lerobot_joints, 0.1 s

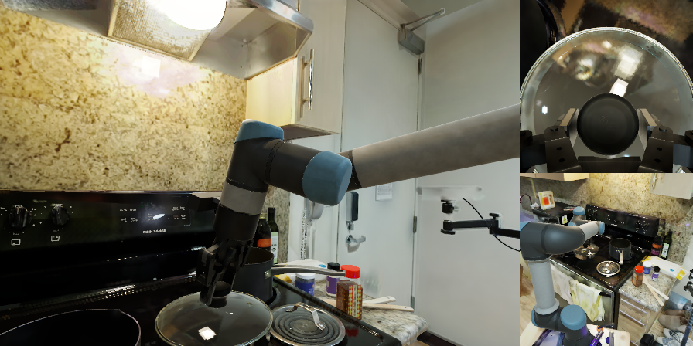R joints -156 -82 98 -120 -90 -1, 486 368 197, 23 11 -97, 43 -90 0, 51. Camera 61 598 400, 80 -59 2, -59 -80 4
{"j1.pos": -155.8, "j2.pos": -82.5, "j3.pos": 97.8, "j4.pos": -120.1, "j5.pos": -89.7, "j6.pos": -1.5, "grip.pos": 60}

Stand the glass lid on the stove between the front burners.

{"j1.pos": -155.4, "j2.pos": -82.4, "j3.pos": 107.1, "j4.pos": -129.4, "j5.pos": -90.0, "j6.pos": -0.5, "grip.pos": 13}
